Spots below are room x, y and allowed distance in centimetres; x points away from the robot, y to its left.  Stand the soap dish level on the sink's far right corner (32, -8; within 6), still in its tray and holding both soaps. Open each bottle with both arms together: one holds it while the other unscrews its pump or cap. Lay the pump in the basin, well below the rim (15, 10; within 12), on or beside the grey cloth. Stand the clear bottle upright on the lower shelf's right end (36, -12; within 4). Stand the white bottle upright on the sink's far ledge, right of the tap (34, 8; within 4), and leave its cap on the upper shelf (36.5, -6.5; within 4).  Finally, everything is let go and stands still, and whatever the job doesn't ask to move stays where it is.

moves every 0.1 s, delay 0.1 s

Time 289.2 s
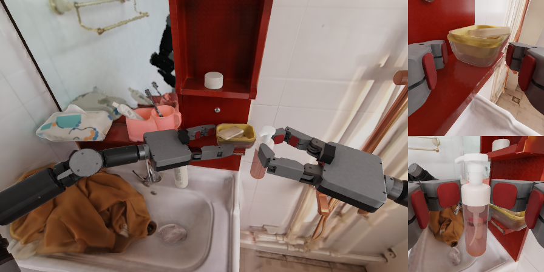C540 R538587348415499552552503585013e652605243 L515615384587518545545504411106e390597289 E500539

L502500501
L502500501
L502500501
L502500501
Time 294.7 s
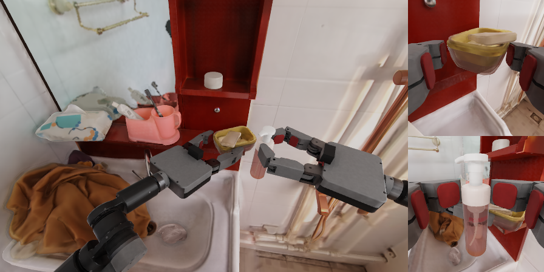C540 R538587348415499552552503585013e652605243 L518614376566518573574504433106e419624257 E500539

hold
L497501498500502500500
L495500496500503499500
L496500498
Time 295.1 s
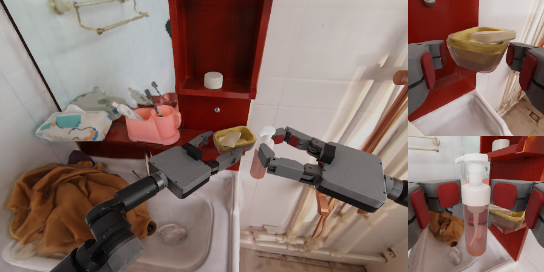C540 R538587348415499552552503585013e652605243 L517614375567518572573504431106e417624258 E500539

L496501498500503500500
L495501497500504500500e480499511
L494500498500504501500
L496501498500504500500
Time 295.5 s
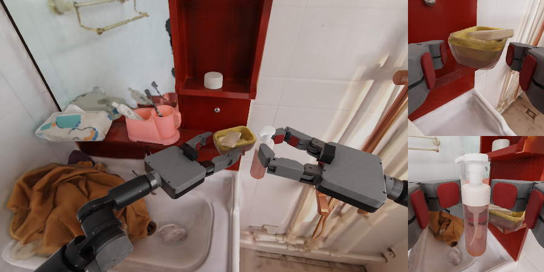C540 R538587348415499552552503585013e652605243 L515614374570518569569503428106e410624261 E500539

L497500499
L497501499500503501500
L497500499500505501500
L496500500501505500500e481494511
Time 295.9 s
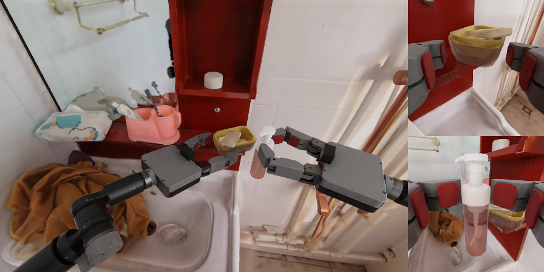C540 R538587348415499552552503585013e652605243 L514614373574518565565503424106e403622264 E500539

L496501500501504500500e486495507
L497501499500504500500
L497500499500505500500
L497501500500505500500
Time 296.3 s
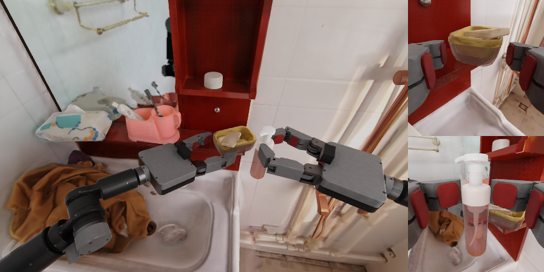C540 R538587348415499552552503585013e652605243 L513614373579517559560503420106e395619269 E500539

L497501500500505501500
L497501500500505501500
L496501500500505500500
L496501500500505500500
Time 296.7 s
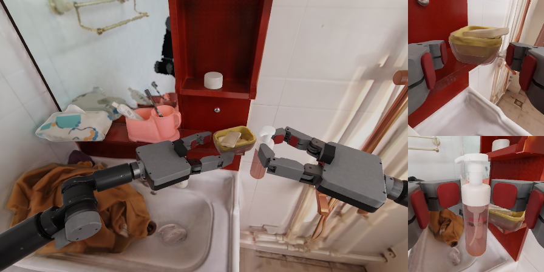C540 R538587348415499552552503585013e652605243 L512614372583517553553503416106e387613275 E500539

L496501501500505501500e485481513
L498501501e494491506
L498500500500503500500
L498500499500504500500
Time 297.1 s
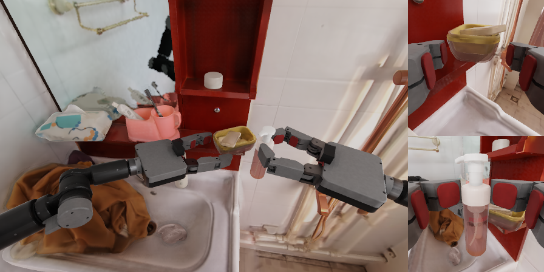C540 R538587348414499552552503585013e652605243 L512614372586518548548503412106e381605280 E500539

L496502501500504500500
L498501501
L497502502e501504498
Le504512494
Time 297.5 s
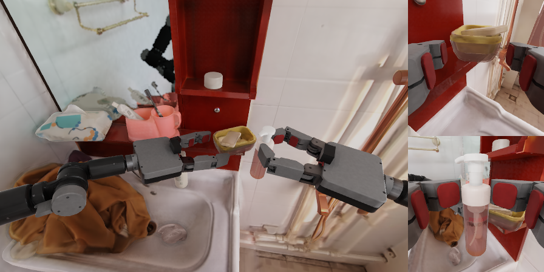C540 R538587348414499552552503585013e652605243 L510615372588518544544504410106e376595286 E500539

hold
hold
hold
hold
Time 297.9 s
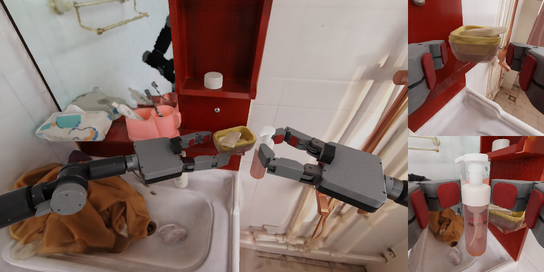C540 R538587348414499552552503585013e652605243 L511615372588517544544503410106e377597285 E500539

hold
hold
hold
hold
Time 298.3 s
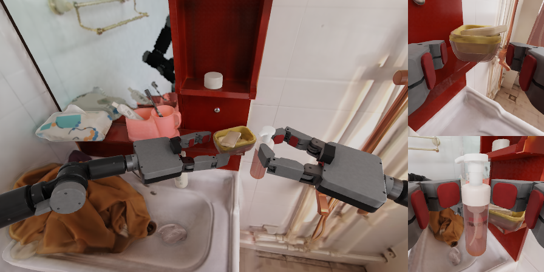C540 R538587348414499552552503585013e652605243 L510614372588518544544504410106e377597285 E500539

hold
L503500502
L505500504500502501500
L506500505
L507497507500502500500e518508501
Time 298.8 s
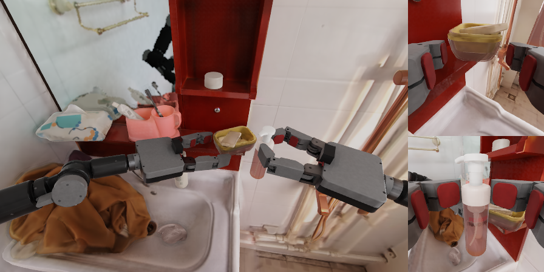C540 R538587348415499552552503585013e652605243 L512615373589518543543504410106e378595286 E500539

L509499506e522515498
L510496506
L510500504
L510500504
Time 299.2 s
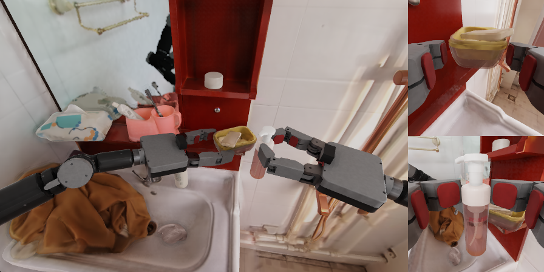C540 R538587348415499552552503585013e652605243 L515614376589518541541504409106e384597287 E500539

L506499503
L506500502e512505499
L507501503e513506499
L507499503
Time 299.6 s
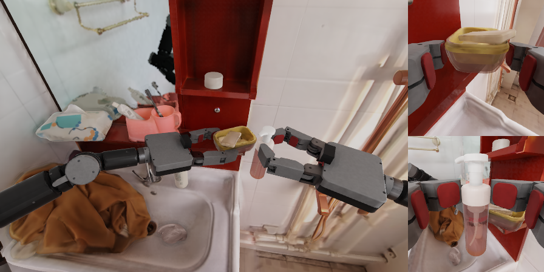C540 R538587348415499552552503585013e652605243 L518614377589518541541504409106e388597288 E500539

L506500503
L506500502
L504500501
L502499501500501500460
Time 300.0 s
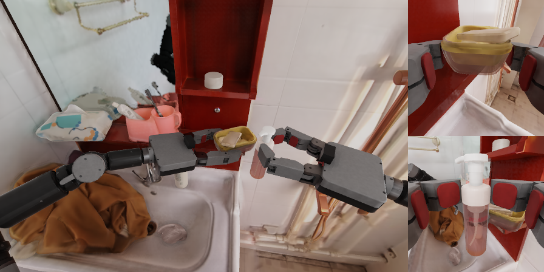C540 R538587348415499552552503585013e652605243 L521615377589518541541504409106e391598288 E500539

L501500501500501500460
L501499501499500500460
L501499500500500500460
L501500500501500500460e502504498
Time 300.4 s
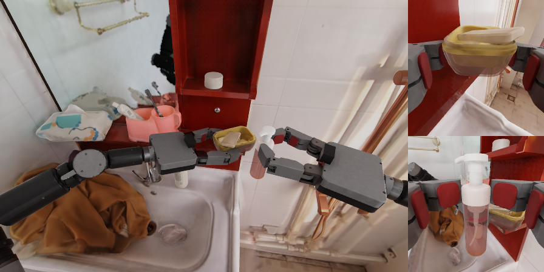C540 R538587348415499552552503585013e652605243 L521615378590519540541504409088e392597289 E500539

hold
L500499500
hold
L501495500
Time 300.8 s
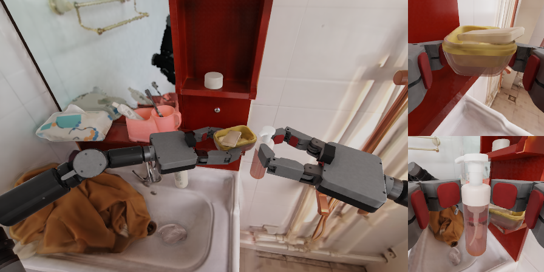C540 R538587348415499552552503585013e652605243 L521614378590518540540505409088e393598289 E500539

L501491500
L500490500
L499488501
L500493500
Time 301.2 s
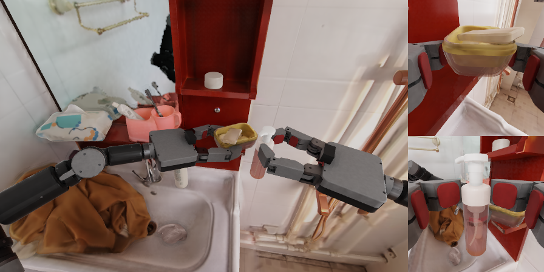C540 R538587348415499552552503585013e652605243 L522611378590518540540504409088e392597289 E500539

L500498500
hold
hold
L498500497500499500490
L496499493500498500490
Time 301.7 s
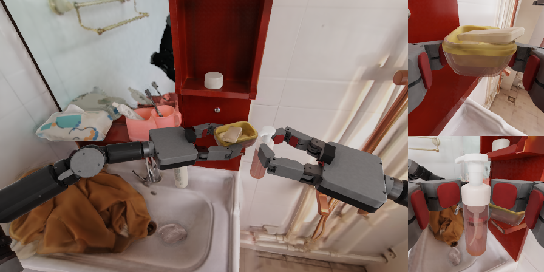C540 R538587348415499552552503585013e652605243 L521609378589518541541504409088e391597289 E500539

L494499489500498500490
L493501488500497500490e498526482
L495502493e504522486
L495500493500498500490
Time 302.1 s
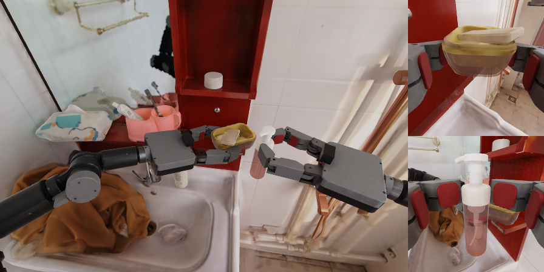C540 R538587348414499552552503585013e652605243 L519610374588519544544504410088e389602285 E500539

L493500490500497500490
L494500490
L494501490500497500490
L493501489500497500490e506521481
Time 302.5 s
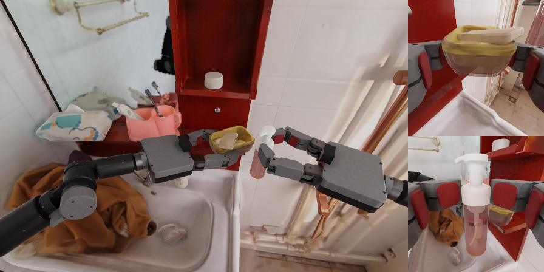C540 R538587348415499552552503585013e652605243 L517609370586518547547504412088e390610279 E500539

L494500490500497499490
L494500490500497500490
L493500489500497500490
L494500491
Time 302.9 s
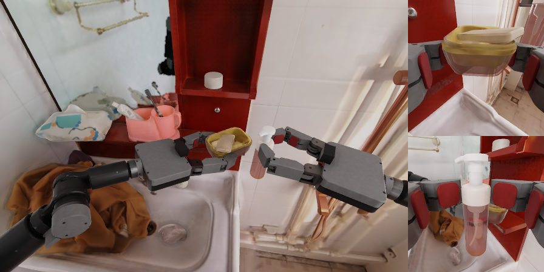C540 R538587348415499552552503585013e652605243 L514609365584518551551505414088e392617272 E500539

L494500490500497499490
L492500489500496500490
Re496505500 L494501490e502510486
Re496505500 L493500490500498500490
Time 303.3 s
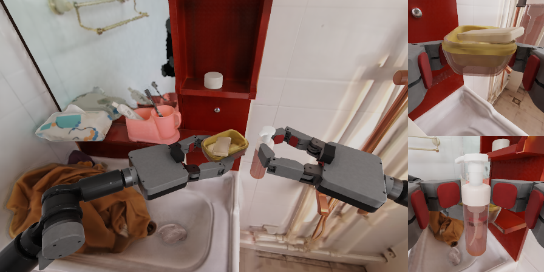C540 R538588348414500552552503586013e652605243 L511609361582518554554505416088e394622265 E500539

L492500489500497499490
L494501490499497499490
L494500490499497500490
L492500489500496500490
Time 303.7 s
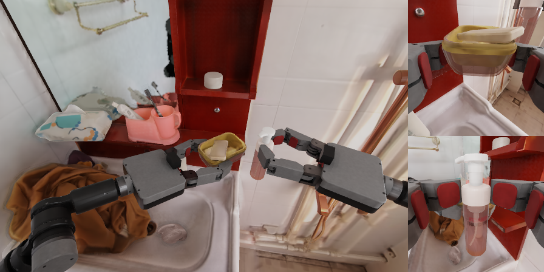C540 R538588348414500552552503586013e651606243 L509609357580518557557504418088e396625259 E500539

L493500491500497500490
L494503491500498500490e502506485
L493504490500497499490
L495504493
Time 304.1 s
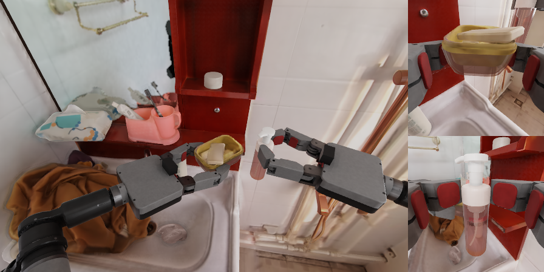C540 R538588348414500552552503586013e651606243 L506609353578518560561504421088e398628252 E500539

L497507495
L496510496500498500490
L496514497
L498515499
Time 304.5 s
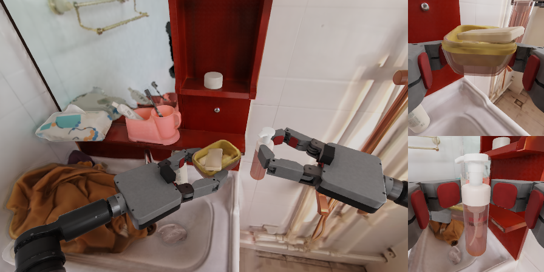C540 R538588348414500552552503586013e651606243 L505612350577517562562503422088e399630246 E500539

L499513500
L499513501
L499515501
Re496505500 L498514501
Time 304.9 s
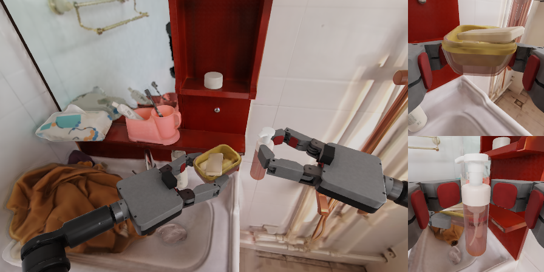C540 R538588348414500552552503586013e651606243 L506617350577517562562503422087e398631242 E500539

Re496505500 L498514500e492500497
L498514501e492500497
L499514501
L499514501
